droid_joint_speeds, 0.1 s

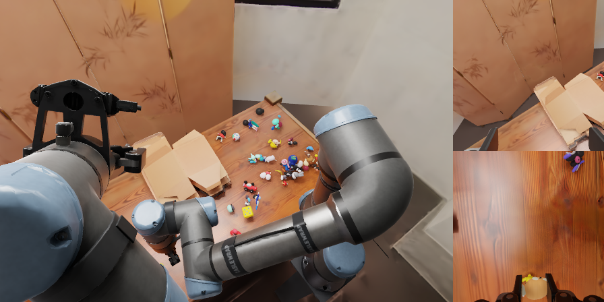R joints -21 -99 -112 -60 90 -201, 304 142 136, 0 0 -100, -100 0 0, 26. L joints -74 -54 -86 -86 71 41, 351 152 664, 72 -14 -68, -42 -86 -28, 87. Camera 19 110 1033, 48 -30 -83, -53 -85 0

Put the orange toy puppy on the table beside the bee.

[0.00, -0.09, -0.08, 0.16, 0.00, 0.00, 1.00, 0.00, 0.00, 0.00, 0.00, 0.00, 0.00, 0.00]
